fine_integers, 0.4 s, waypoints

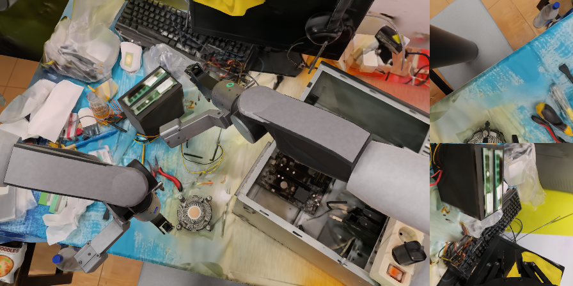R 547 84 262, 58 59 -56, 30 49 82, 16. L 238 100 109, -3 -6 -100, 55 83 -7, 35. Camera 163 -45 883, 35 7 -93, 20 -98 0
54750,8443,26218,7906,23355,11722,1639,23755,10035,10871,-8946,-29931,999,3510

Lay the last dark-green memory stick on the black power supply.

54689,8367,26089,7996,23435,11690,1680,23797,10010,10873,-8981,-29913,966,3574
